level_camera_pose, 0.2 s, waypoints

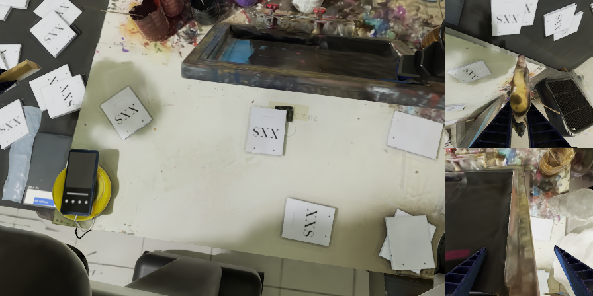R 325 633 247, 4 98 22, 99 0 -15, 103. L -499 681 296, 36 79 51, -50 -30 81, 21. Camera 875, -7 98 20, 100 7 0
R581658312504598522599500485103 L375670324536579551450470581021

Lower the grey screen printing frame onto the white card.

R581658312504598522599500485099 L375670324535579551450470581000
